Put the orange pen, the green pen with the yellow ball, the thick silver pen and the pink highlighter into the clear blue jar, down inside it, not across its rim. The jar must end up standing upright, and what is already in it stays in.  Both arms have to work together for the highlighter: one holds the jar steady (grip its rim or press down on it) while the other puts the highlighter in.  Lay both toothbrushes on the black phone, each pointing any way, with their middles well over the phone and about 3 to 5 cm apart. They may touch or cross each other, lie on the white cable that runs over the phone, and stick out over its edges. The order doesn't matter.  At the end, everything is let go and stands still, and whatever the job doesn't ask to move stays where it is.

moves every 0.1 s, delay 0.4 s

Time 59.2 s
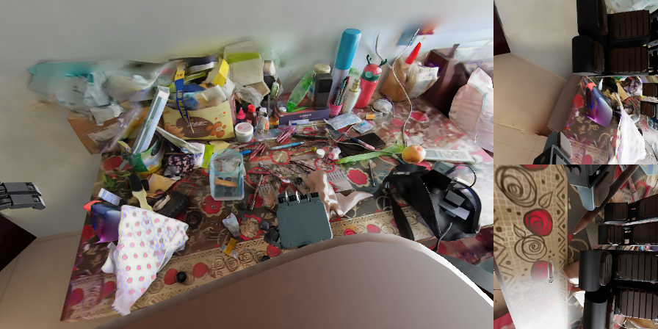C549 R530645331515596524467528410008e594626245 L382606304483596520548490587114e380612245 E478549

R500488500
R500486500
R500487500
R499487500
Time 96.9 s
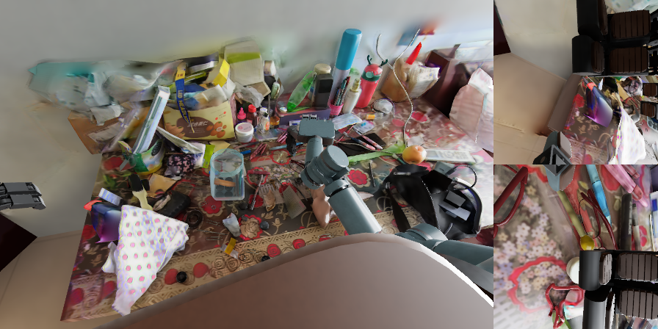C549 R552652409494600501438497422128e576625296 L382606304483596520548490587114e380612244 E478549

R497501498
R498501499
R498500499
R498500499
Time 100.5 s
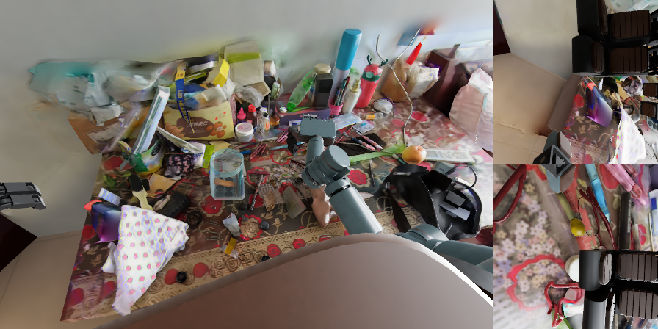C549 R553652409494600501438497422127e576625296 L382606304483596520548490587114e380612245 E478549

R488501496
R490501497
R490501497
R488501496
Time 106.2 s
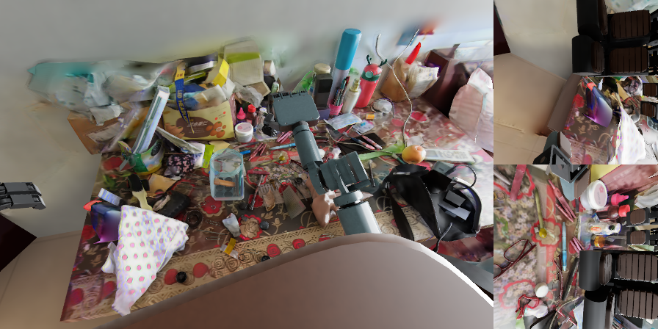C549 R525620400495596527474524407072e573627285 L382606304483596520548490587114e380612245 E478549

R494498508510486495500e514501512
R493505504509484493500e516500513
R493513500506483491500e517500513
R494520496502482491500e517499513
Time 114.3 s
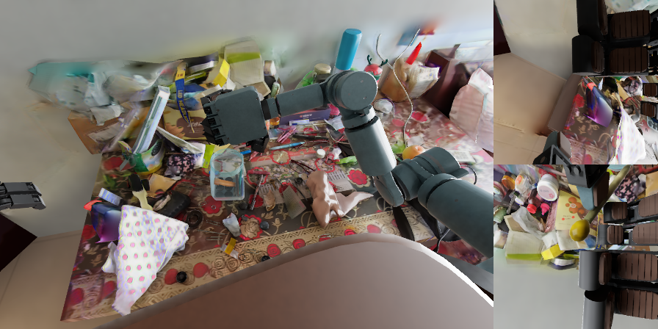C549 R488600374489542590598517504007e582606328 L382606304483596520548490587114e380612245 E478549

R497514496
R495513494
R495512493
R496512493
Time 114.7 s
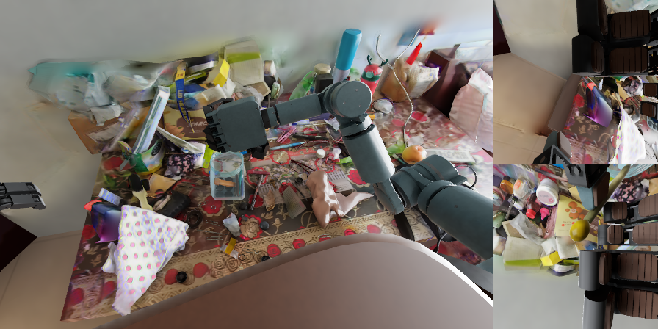C549 R488606374490542590599517503007e582609325 L382606304483596520548490587114e380612245 E478549

R496510495
R496509495
R496510494
R496510494
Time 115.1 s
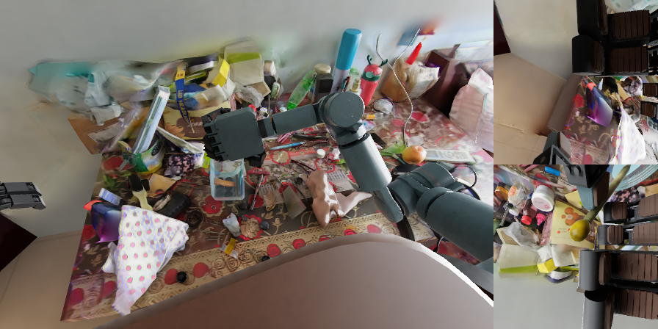C549 R487611372490542590599517503007e581612322 L382606304483596520548490587114e380612245 E478549

R497509495
R497508496
R497507496
R498505497
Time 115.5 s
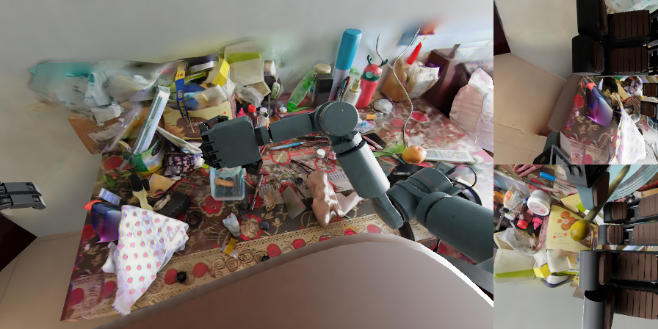C549 R485615370490542590599517503007e581614319 L382606304483596520548490587114e380612245 E478549

R499503499500500500524
R500501500500500500524
R500500500500500500511
hold
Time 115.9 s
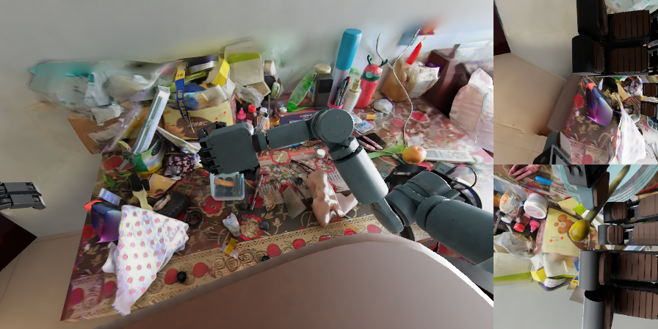C549 R484618368490542590599517503007e581615317 L382606304483596520548490587114e380612245 E478549

hold
hold
hold
hold
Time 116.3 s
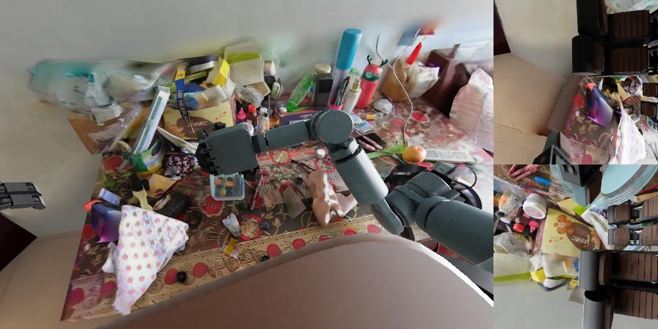C549 R483618368490542590598517504027e581615317 L382606304483596520548490587114e380612245 E478549

R500495500
R500489500
R500486500
R500492500
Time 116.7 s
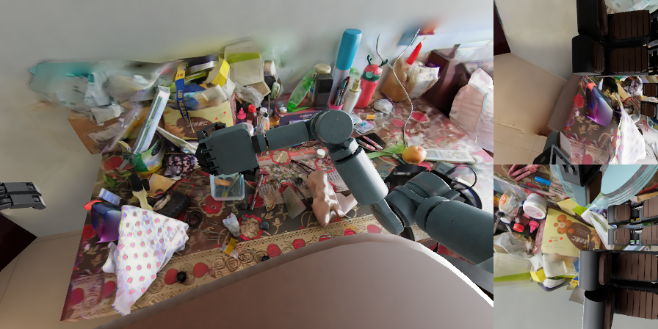C549 R483618368490542590598517504027e581615317 L382606304483596520548490587114e380612245 E478549

R500492501501500500540
R500490500500500500540e493498500
R500494500500500500521e494499499
R499498500500500500507
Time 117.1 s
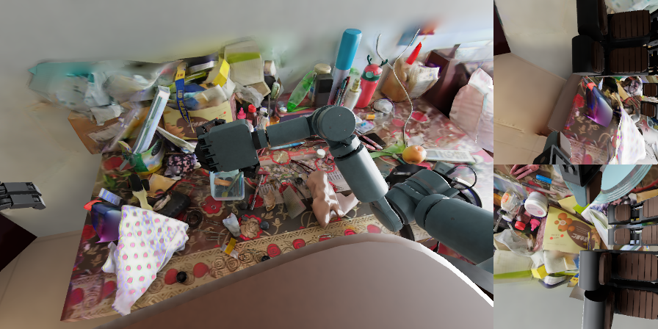C549 R483615368490543590599517503027e580614318 L382606304483596520548490587114e380612245 E478549

hold
hold
hold
hold
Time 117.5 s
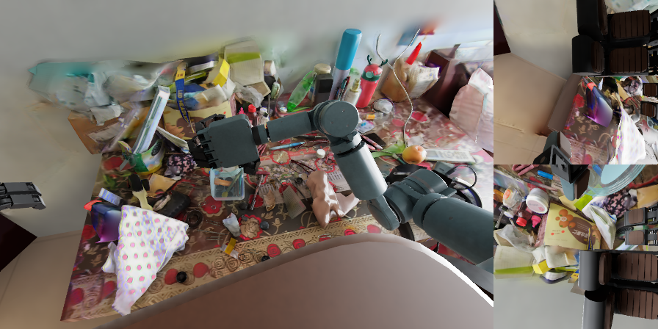C549 R483612368490542590599517503069e579614319 L382606304483596520548490587114e380612245 E478549

R501500500e500501499
R503501502497503500500e498501498
R506501505493507500500e495502495
R509501507491510499500e491503493
R512502509488513499500e489503491
R515502509485515500500e488503489
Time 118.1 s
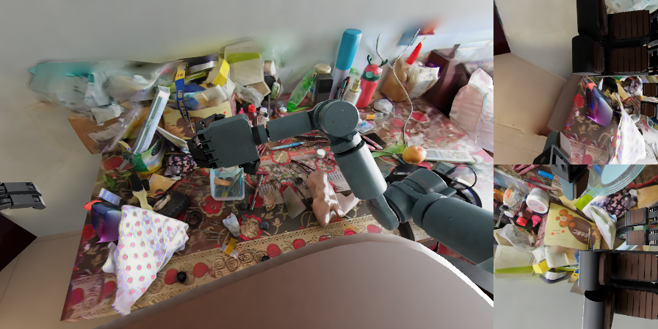C549 R484612368491543590599516502070e578613318 L382606304483596520548490587114e380612245 E478549

R518503509483518501500e487504487
R522505509480520502500e486504485
R525507508478522503500e486503484
R526509506477523504500e486503483
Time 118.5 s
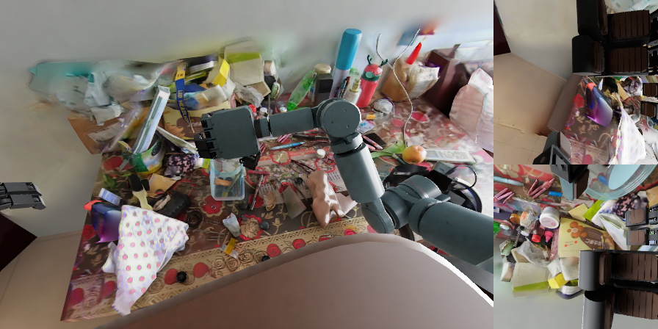C549 R488612372507557582597514482071e574614315 L382606304483596520548490587114e380612245 E478549

R527511504477523505500e486503483
R528513500475524506500e487502483
R526514498476524506500e488501484
R525514497477523507500e489501485
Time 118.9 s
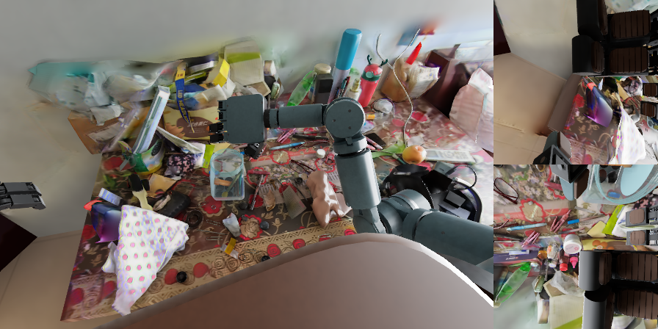C549 R500615375528583549583505444071e567615309 L382606304483596520548490587114e380612245 E478549

R523514495479521507500e490500486
R520513494482518506500e491500488
R516511494485515505500e493499491
R511508496489511503500e495499494
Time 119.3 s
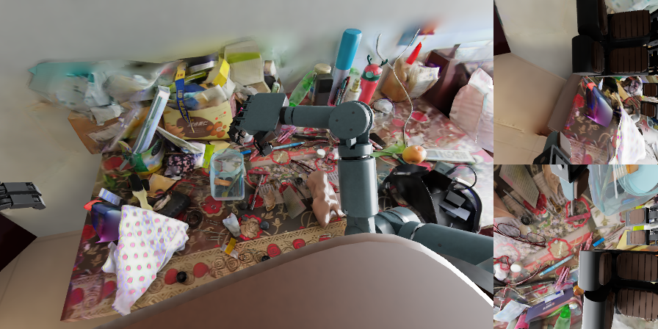C549 R510620375529595509561489421071e563616303 L382606304483596520548490587114e380612245 E478549

R507505498493506502500e497500497
R503502499e499500499
hold
hold
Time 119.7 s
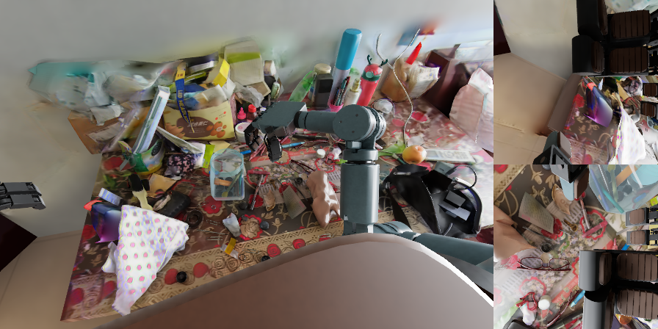C549 R518625373518596478541473413071e559616299 L382606304483596520548490587114e380612245 E478549

hold
hold
R500507500
R500513500
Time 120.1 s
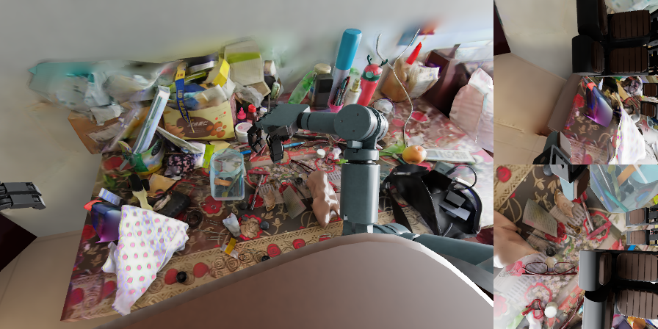C549 R519626372516595474538470413071e559616298 L382606304483596520548490587114e380612245 E478549

R500515499
R500515499e519513497
R500515499e522514498
R503516500
R501515500
R500511499
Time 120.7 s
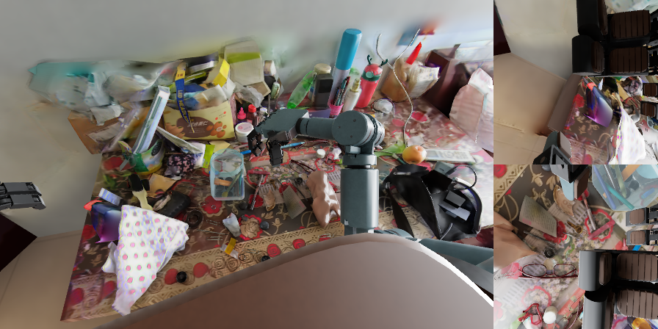C549 R519630372515595474538470413071e560617296 L382606304483596520548490587114e380612245 E478549

R500511499
R500513500e513507497
R500515500e515508497
R502516500
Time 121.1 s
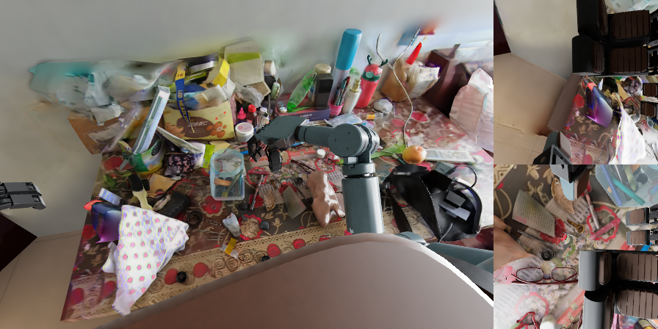C549 R519636372516595474538470413071e566621294 L382606304483596520548490587114e380612245 E478549

R501515499
R500514499
R500515499
R500511499
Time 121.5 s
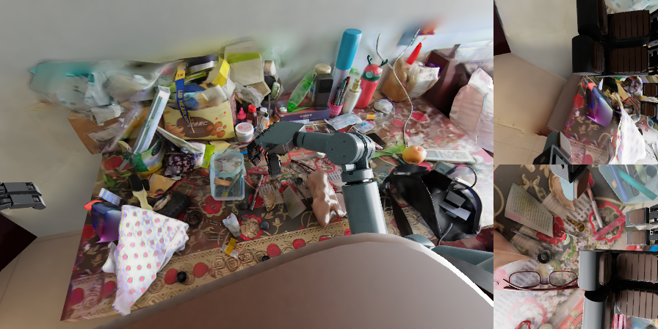C549 R519641372516595474538470413071e569623293 L382606304483596520548490587114e380612245 E478549

R500511500
R500513500e510505498
R501511499e511505498
R502508500
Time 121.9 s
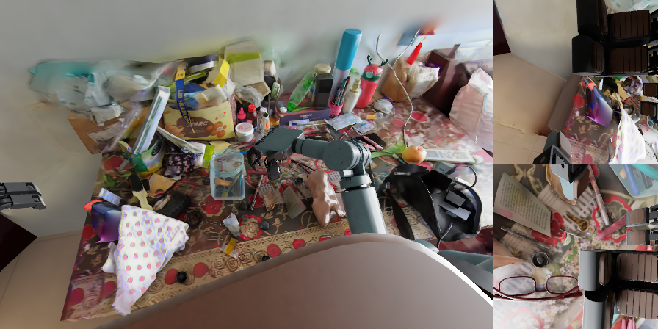C549 R519647372516595474538469413071e571624291 L382606304483596520548490587114e380612245 E478549

R500506500
R505504504
R510502507
R508502505
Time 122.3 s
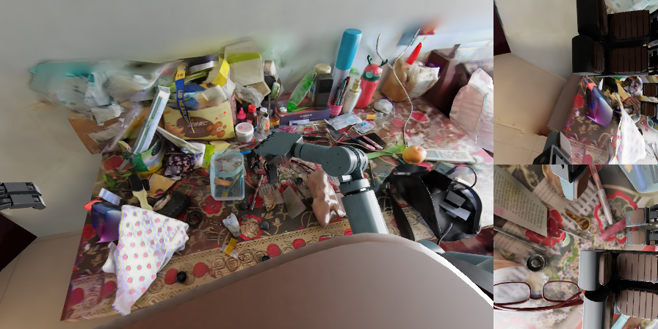C549 R519650372515595474539470413071e574626290 L382606304483596520548490587114e380612244 E478549

R508502506
R511502508
R508502506
R507502506
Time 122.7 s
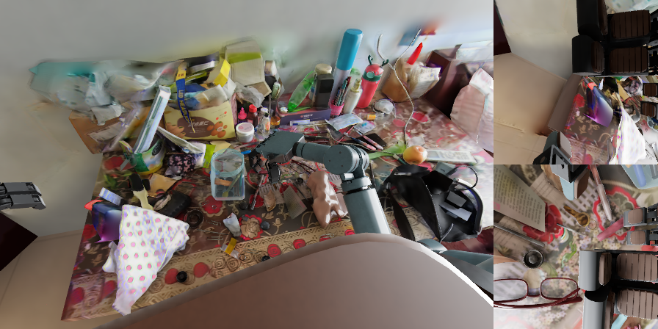C549 R520651373514595474539470413070e575626291 L382606304483596520548490587114e380612245 E478549

R509502507
R508502506
R508502505
R508502506
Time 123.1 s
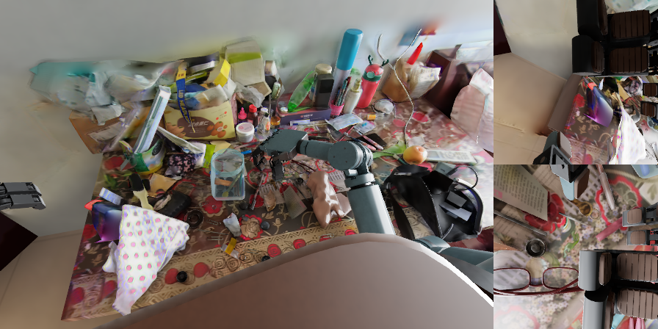C549 R523651376514595474539470413069e577625293 L382606304483596520548490587114e380612245 E478549

R508502506
R506501504
R503497501
R501494500
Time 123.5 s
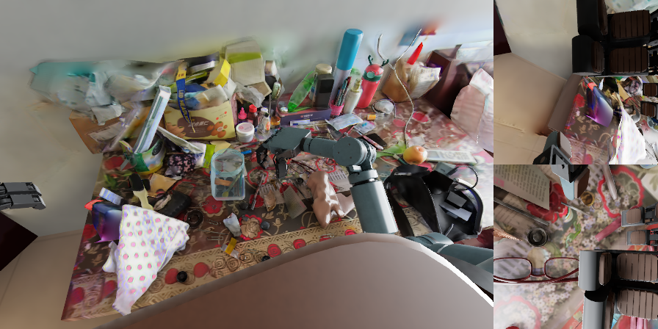C549 R526651378514595474539470413068e579625296 L382606304483596520548490587114e380612245 E478549

R500490500
R500487501
R500488501
R500490500
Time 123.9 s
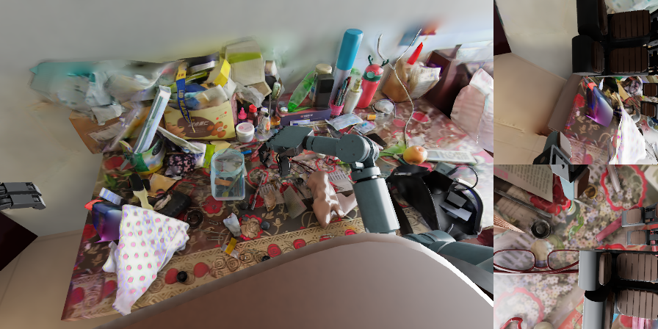C549 R528651379515595473539469413069e580625297 L382606304483596520548490587114e380612245 E478549

R500491500
R500495501
hold
hold
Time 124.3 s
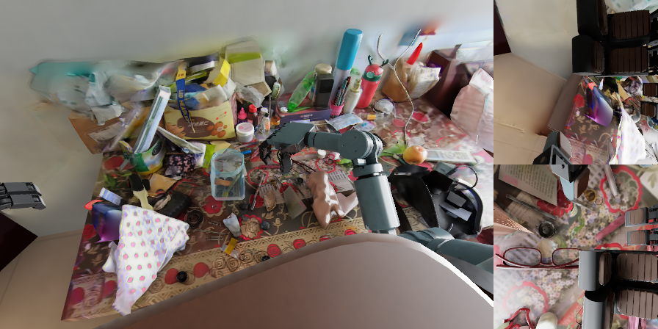C549 R529647379516595473538469413071e580624298 L382606304483596520548490587114e380612245 E478549

hold
R499499500501500500500e500501499
R495497501504499501500e500501498
R489494504507497502500e500502497
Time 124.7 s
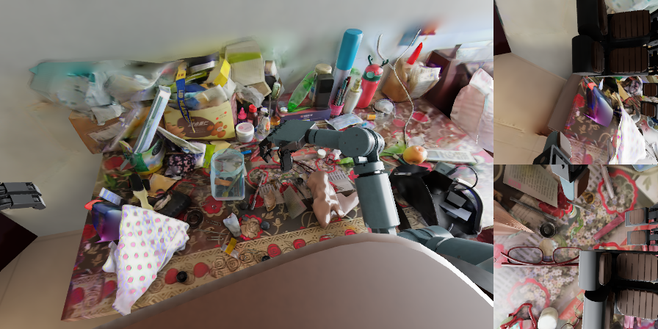C549 R529645379516595473538469413071e579624299 L382606304483596520548490587114e380612245 E478549

R484491505510495503500e500502497
R480488506512495505500e501502496
R477485506514495506500e502503494
R475481507516495506500e501503494
R474477507518497508500e501503493
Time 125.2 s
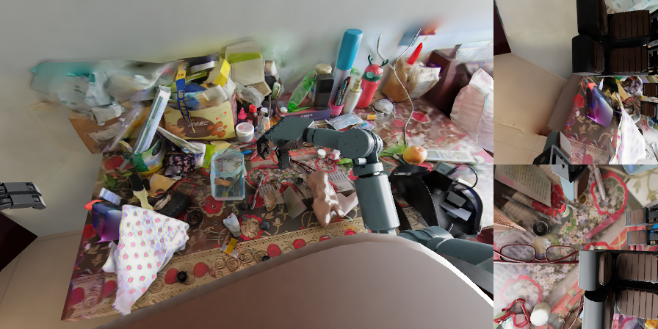C549 R526642381515597482542477412071e579624298 L382606304483596520548490587114e380612245 E478549

R476475506518499509500e502504491
R478473506517501510500e502504492
R482472507516503510500e502504492
R488475506514506509500e502504491
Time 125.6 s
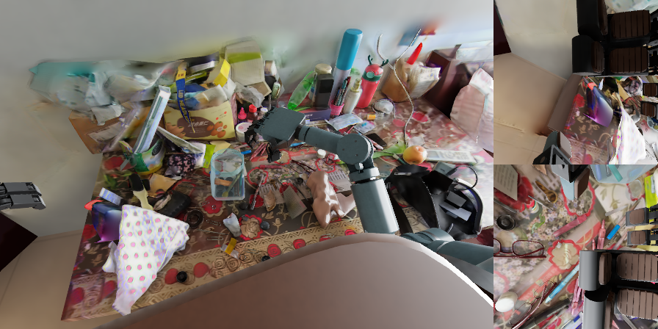C549 R516634385507599507549503413071e580625296 L382606304483596520548490587114e380612245 E478549

R493477507513509510500e503504490
R498482507511511509500e503504490
R504488507507512508500e502503490
R509496506504514506500e502503490
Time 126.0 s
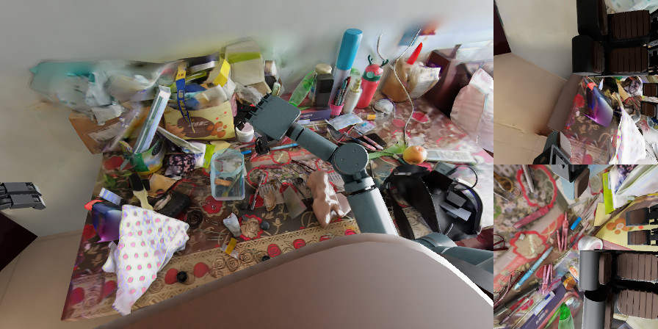C549 R507622389495594534544533416072e580627292 L382606304483596520548490587114e380612245 E478549

R513505505500515504500e503503490
R516513503497515502500e503503490
R517520501495515500500e503503490
R518526498494515498500e505503492
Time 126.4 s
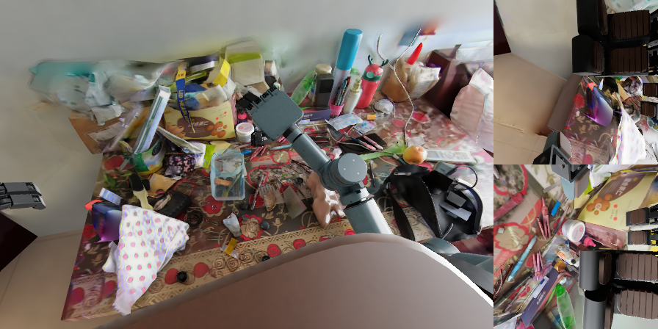C549 R508615392492586550524551417072e581628288 L382606304483596520548490587114e380612245 E478549

R517533494490513497500e505503492
R515534491490511494500e503502492
R513533489489509496500e502502493
R511532487490507495500e502502493
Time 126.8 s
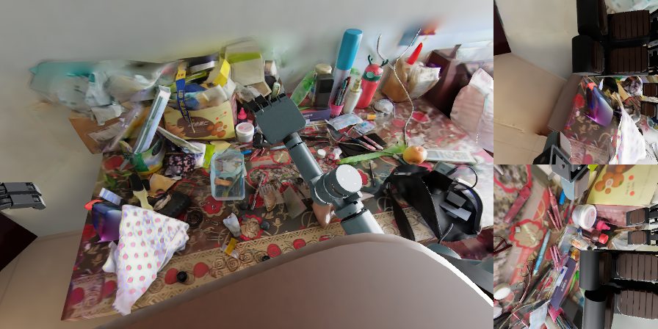C549 R515621394502588547503547412072e582629284 L382606304483596520548490587114e380612245 E478549

R509529487491505495500e502501494
R507524488493504495500e502501496
R505517491495503497500e501501497
R503509495497501498500e500501498
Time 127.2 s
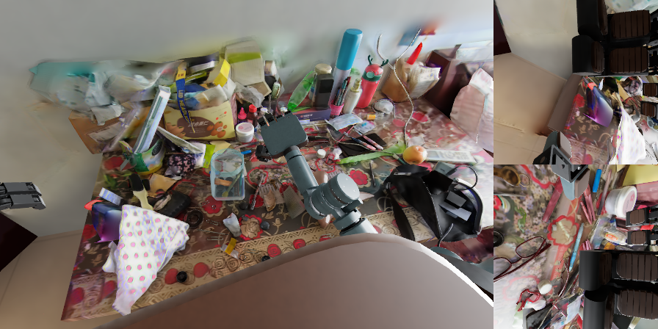C549 R522635390516593532491534406072e583630281 L382606304483596520548490587114e380612245 E478549

R501504498e500500499
hold
hold
hold
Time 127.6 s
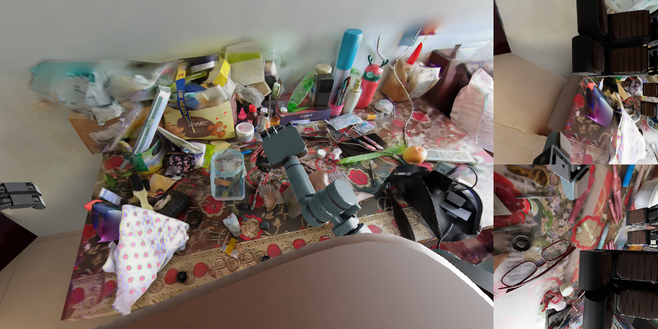C549 R525644386523595522487526404072e584630279 L382606304483596520548490587114e380612245 E478549

hold
L503500506500500498500e503500502
L512500520500500493500e509500508
L523500538500500488500e518499514
L537501552499500483500e526497520
L553504562497501481500e533494524
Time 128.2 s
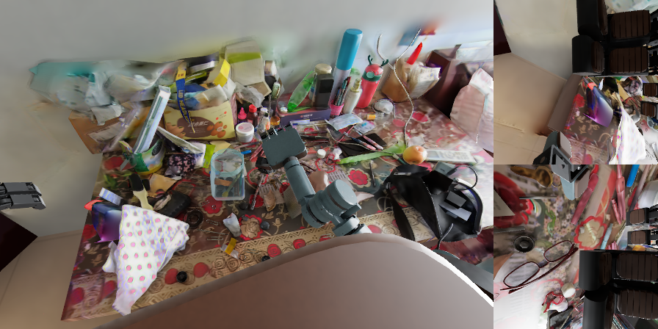C549 R525644386524595521487525404072e584630279 L382606304483596520548490587114e381612245 E478549

L568508566494503483500e537490526
L583512563491505486500e540486526
L594516554490506490500e541484524
L598519542489506495500e540483520
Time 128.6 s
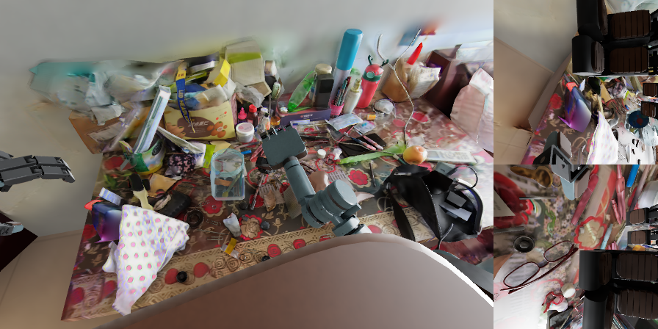C549 R525644386524595521487525404072e584630279 L394606322502598518545483588114e389610251 E478549

L593519526490507500500e535483515
L580517514493507503500e529484512
L562514506495506504500e522487508
L538508501497504503500e513492505
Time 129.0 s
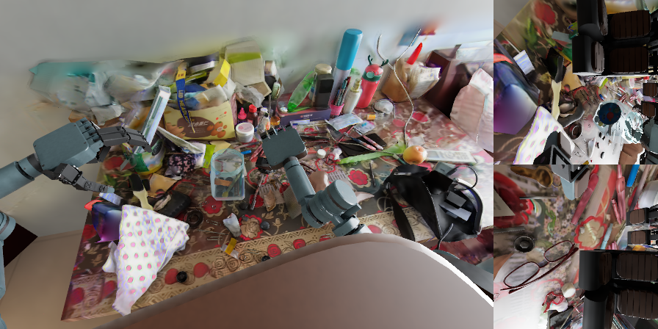C549 R525644386524595521487525404072e584630279 L430613347520598504547487587114e405605261 E478549

L514502500e505497502
hold
hold
hold
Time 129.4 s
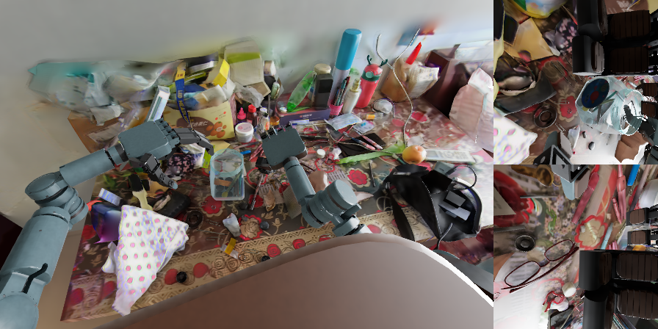C549 R525644386524595521487525404072e584630279 L462620352516598492556498583114e417599265 E478549

hold
R502506501500501500460 L499502500
R504511501500502499460 L499503500
R505514501 L500503500
R504514502 L500504500
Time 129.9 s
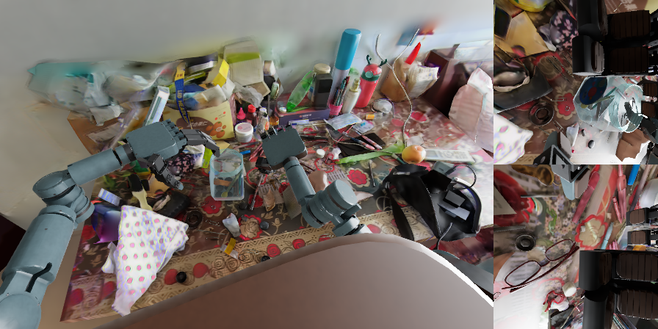C549 R525644386524595521487525404072e584630279 L464620352515598491556499583114e418598265 E478549

R505514502500501499500 L500504500
R505513502500502498500 L499503499
R503513501 L498506498
R500514500 L497509498
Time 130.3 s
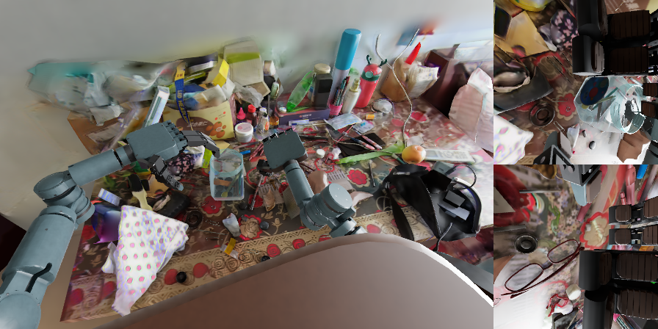C549 R527649386524595521485524404030e583630278 L464621352515598491556499583114e418598265 E478549

R500511500 L497507498
R501506500 L497506498
R501505500 L498507498
R500504501500500500494 L497507498
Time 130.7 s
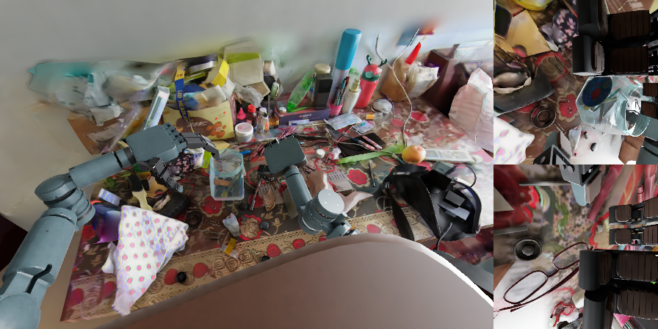C549 R528655386525595520484524404030e583630278 L464623352515599491556499583114e418599265 E478549

R500503501500500500495 L497507499
R501504501500500499491 L499504499
R500505501499500499493
R500504503499500500492
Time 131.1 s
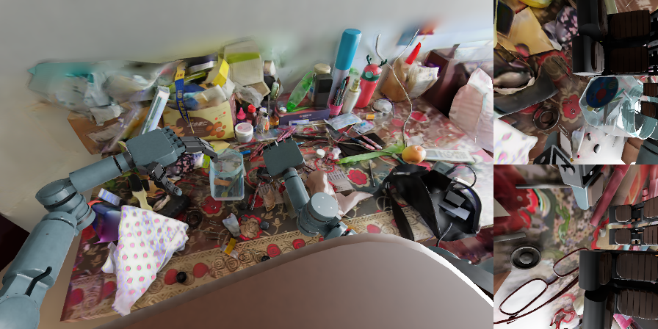C549 R527657386525595520485525404027e584630279 L462626351515598491556498583115e417599265 E478549

R500503505500500500495
R501503503
R501502501
R501496500
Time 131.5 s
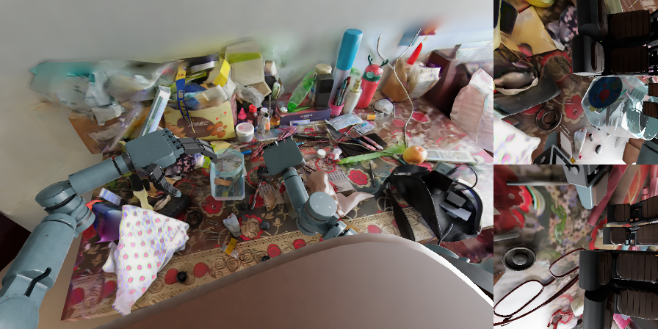C549 R527657388525594521484525404013e584630280 L462627351516598491556498583118e417600264 E478549

R500490499
R500488499
R499486500
R500487500
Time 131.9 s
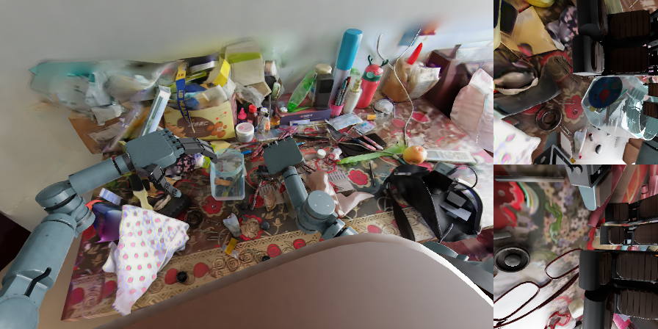C549 R527657389526594521485525404009e583630281 L462627351516598491556498583118e417600264 E478549

R500487500
R500488500
R500491500
R499492500
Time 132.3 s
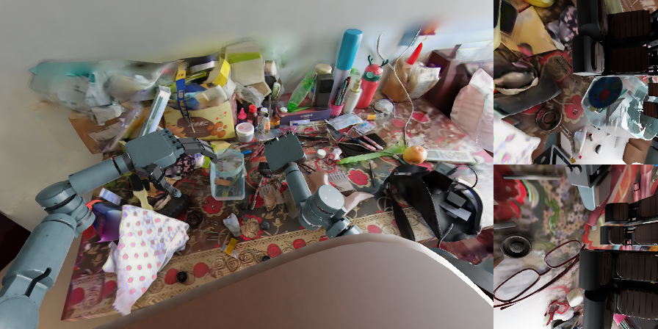C549 R528653389527594520485525404009e583630280 L462627351516598491556498583118e417600264 E478549

R500491500
R500491500
R500492500
R500493500
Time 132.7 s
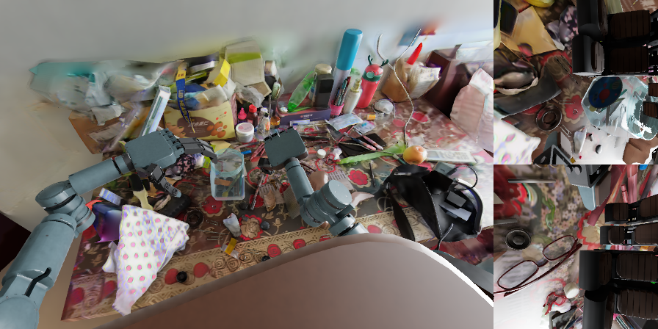C549 R528648388527594520485525404009e582630279 L462627351516598491556498583118e417600264 E478549

R500494500
R500495500
R500495500
R500495501
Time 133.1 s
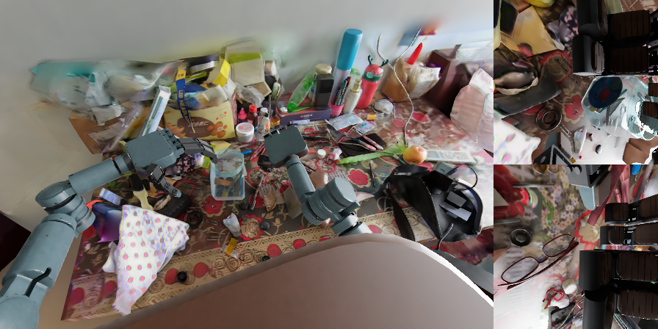C549 R528645388526594520485524404009e583630280 L462627351516598491556498583118e417600264 E478549

R500496501
R500497500
R500497500
R500497500
